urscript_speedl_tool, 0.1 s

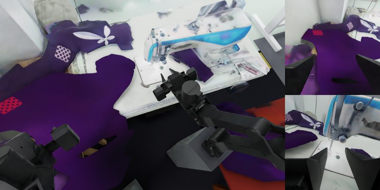R 103 634 351, -41 26 87, 86 -21 47, 38. L -280 478 56, -47 63 62, 79 0 61, 86. Camera 755, 0 93 37, 100 0 0

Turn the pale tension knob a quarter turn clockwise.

speedl(in_tool([-0.004, 0.021, 0.023, -0.25, 0.26, -1.25]), a=5) # right
rq_move(145) # right
speedl(in_tool([0.000, 0.000, 0.000, 0.00, 0.00, 0.00]), a=5) # left
rq_move(1) # left
